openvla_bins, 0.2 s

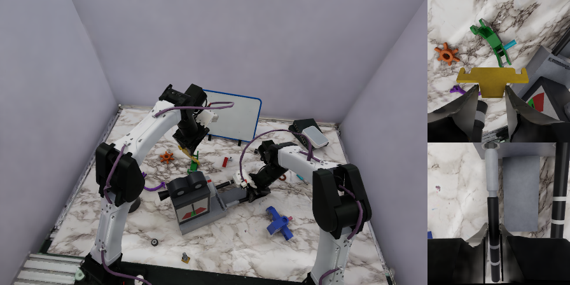R 133 204 827, -61 68 41, -39 -71 58, 15. L -90 21 814, 16 46 88, 74 53 -41, 37. Camera 810, 3 -63 -78

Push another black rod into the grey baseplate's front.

128 127 128 128 128 128 0 128 128 128 128 128 128 60
